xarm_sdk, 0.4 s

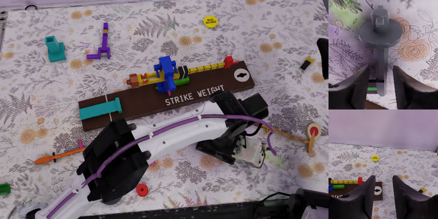R 272 -304 367, 99 16 0, 16 -99 0, 28. L 210 -111 21, 0 -8 -100, -87 49 -4, 34. Camera -47 19 813, 42 -2 -91, -7 -100 -1
right.set_servo_cartesian([272.4, -304.1, 367.3, -94.7, -89.9, -76.1])
right.set_gripper_position(277)
left.set_servo_cartesian([209.7, -111.0, 21.4, -177.6, -4.2, -119.3])
left.set_gripper_position(336)

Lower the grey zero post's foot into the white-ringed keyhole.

right.set_servo_cartesian([272.4, -304.1, 367.4, -140.5, -89.8, -30.2])
right.set_gripper_position(278)
left.set_servo_cartesian([209.3, -111.5, 18.0, -177.9, -4.3, -119.0])
left.set_gripper_position(0)
